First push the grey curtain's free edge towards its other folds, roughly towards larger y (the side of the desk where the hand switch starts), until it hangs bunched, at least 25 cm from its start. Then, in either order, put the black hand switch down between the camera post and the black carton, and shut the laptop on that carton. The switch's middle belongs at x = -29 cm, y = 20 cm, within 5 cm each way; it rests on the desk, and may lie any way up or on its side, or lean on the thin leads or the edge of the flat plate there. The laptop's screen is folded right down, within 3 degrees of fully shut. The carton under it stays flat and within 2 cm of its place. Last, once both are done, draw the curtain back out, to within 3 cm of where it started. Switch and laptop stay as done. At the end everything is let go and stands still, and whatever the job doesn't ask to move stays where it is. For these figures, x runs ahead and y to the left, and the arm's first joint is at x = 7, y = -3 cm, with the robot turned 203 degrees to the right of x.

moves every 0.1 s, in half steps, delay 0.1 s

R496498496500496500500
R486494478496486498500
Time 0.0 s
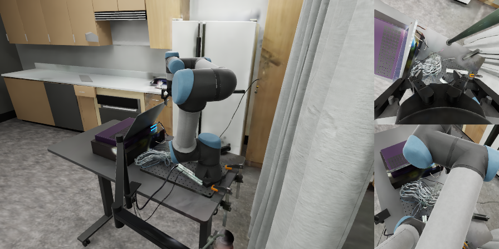C524 R478608556501600503600499494085

R472484453492468497500
R457474418485446495500
R445462381479424495500
R440452345474402491500
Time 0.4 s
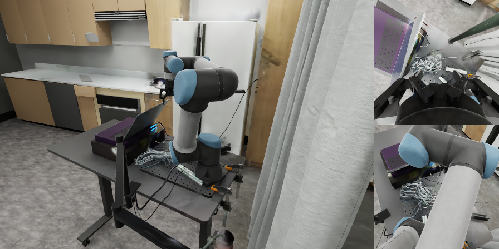C524 R475605550502600500600498509085

R443440310468384491500
R455428281464368489500
R476418256460354488500
R490434305468384491500
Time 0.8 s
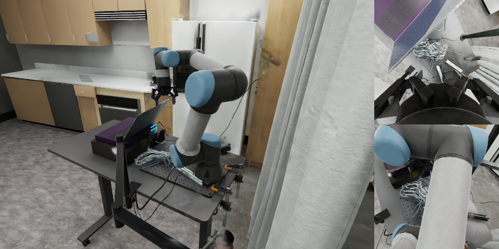C524 R467598527509599489583499555085

R513426295465378488500
R541420290462372488500
R570408275457358485500
R566424321464386487500
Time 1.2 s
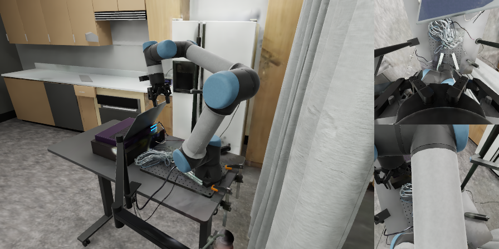C524 R468590505519597483550506586085

R591418323463382485500
R615414331460380482500
R640406332456372480500
R661400344454368479500
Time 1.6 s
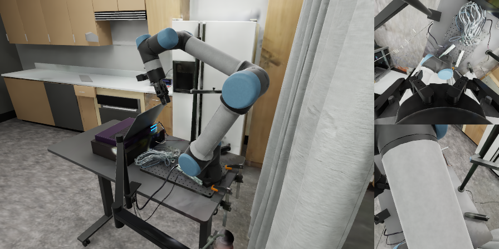C524 R478580483535592481503519598085

R669402365455372476500
R668408394457384476500
R653418420463400479500
R629432444470418481500
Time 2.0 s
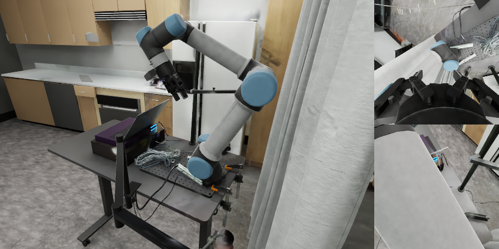C524 R497569465551585487457538581085

R598450463477442486500
R565468480486462491500
R539482490492478494500
R522490494497488497500
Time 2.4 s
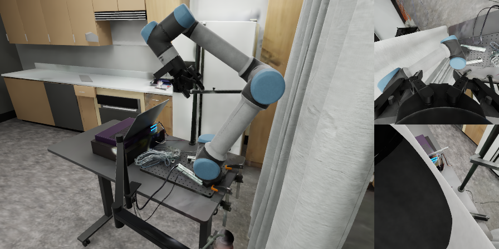C524 R510562460559580494439550561085

R511496498499494499500
R507498499
R504500499
hold
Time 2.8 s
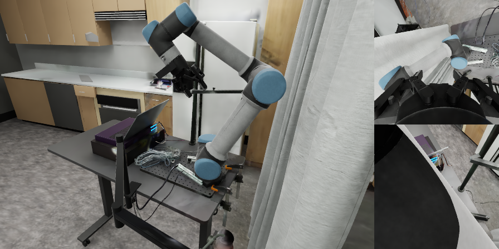C524 R511561459560580495437550560085

hold
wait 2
R497500497497498500500
R491496487493492501500
R482492471486484502500
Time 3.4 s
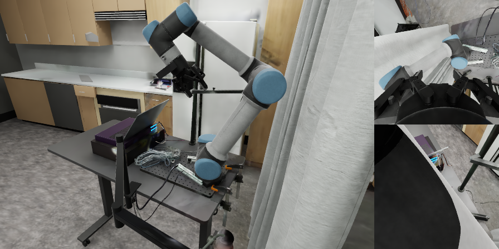C524 R512561459560580496437551559085

R470486449474472504500
R462478421464460505500
R455472393454448506500
R457466362443436505500
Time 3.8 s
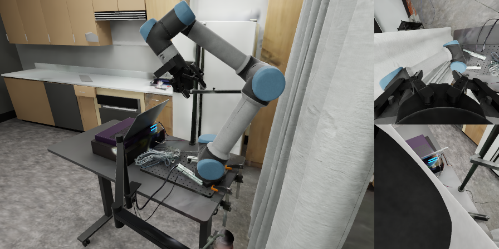C524 R508559453559580494430555545085

R465462328435426505500
R479458296426418501500
R504456266419410500500
R535452241414406496500
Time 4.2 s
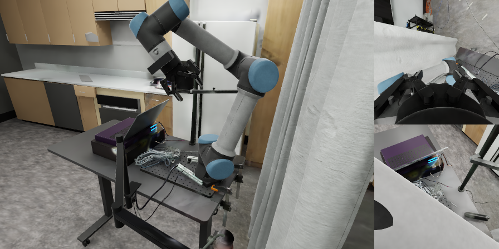C524 R504555435560580491421561510085

R539464294432426496500
R569462283431424492500
R604462274428422489500
R590470318443438490500
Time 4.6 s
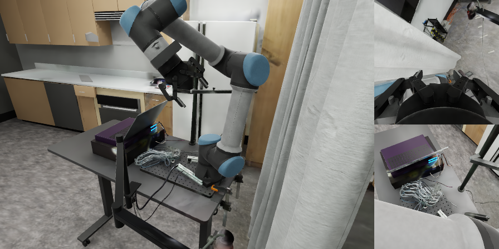C524 R509550408565575489427558464085

R628466301437432486500
R665464294433428482500
R640472335446442484500
R678470330442436480500
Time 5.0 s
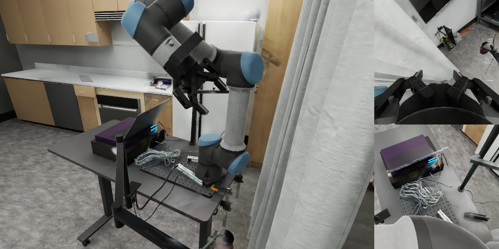C524 R526546381573568490448545428085

R709470335438434475500
R673476373452448479500
R704476374449444476500
R722476385449444473500
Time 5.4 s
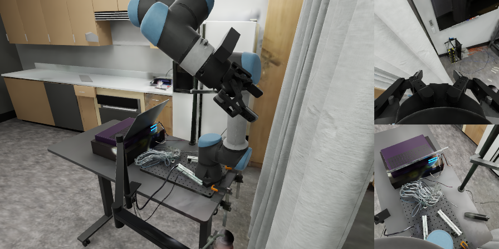C524 R548542364581559495472530409085

R743476394448444471500
R694482421459456478500
R692484436463460477500
R674488452467466478500
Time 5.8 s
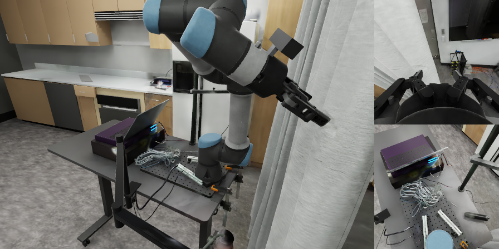C524 R574539353587550502495513401085

R658490464471470480500
R626492473477476483500
R586496482485484489500
R550498487491490492500
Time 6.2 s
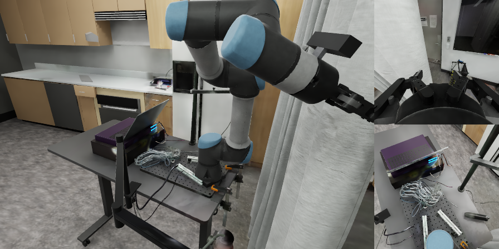C524 R592538349590544507507502400085

R525500492496496496500
R510502494
R503502495
R500502494
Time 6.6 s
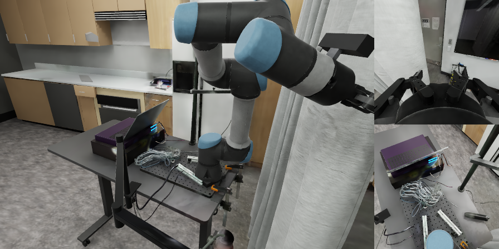C524 R595538348590542508509500400085

R500502494
R499502496
hold
hold
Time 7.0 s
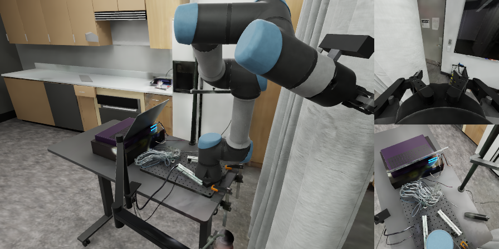C524 R595538348590542508509500400085

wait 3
R503500513
R507500523
R512500535
R514498543
R517498549
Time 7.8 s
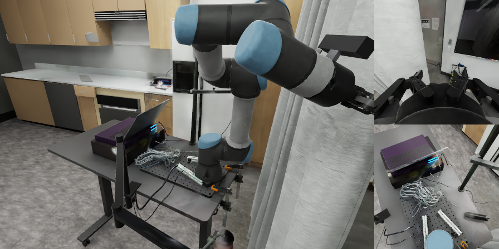C524 R595538349590542508509500400085

R518498551
R520498552
R516498545
R516498545
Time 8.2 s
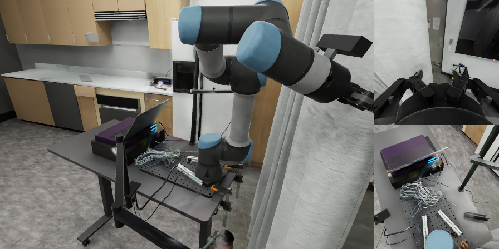C524 R597538355590542508509500400085

R517498546
R517498549
R518498551
R520498552
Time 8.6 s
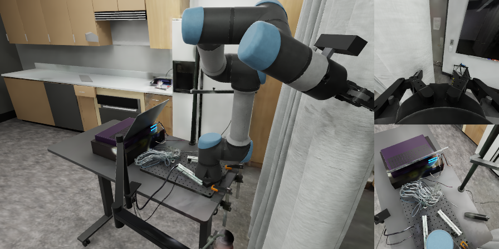C524 R599538360590542508509500400085

R520498552
R519498555
R517498546
R517498546
